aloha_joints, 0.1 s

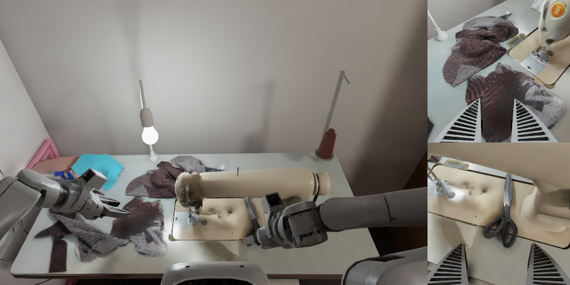R joints 50 -73 -147 -157 124 -10 -63, 370 -140 105, 44 12 -89, 27 -96 0, 105. L joints 89 72 -23 -118 -38 57 -49, 474 327 108, 41 -40 -82, -70 -71 0, 50. Camera -132 -7 942, 75 2 -67, 0 -100 -2
[1.549, 1.258, -0.401, -2.058, -0.655, 0.991, -0.847, 0.42, 0.875, -1.282, -2.557, -2.734, 2.169, -0.183, -1.099, 0.88]

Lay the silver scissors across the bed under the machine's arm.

[1.549, 1.258, -0.401, -2.058, -0.655, 0.991, -0.847, 0.41, 0.875, -1.283, -2.557, -2.734, 2.169, -0.184, -1.099, 0.89]
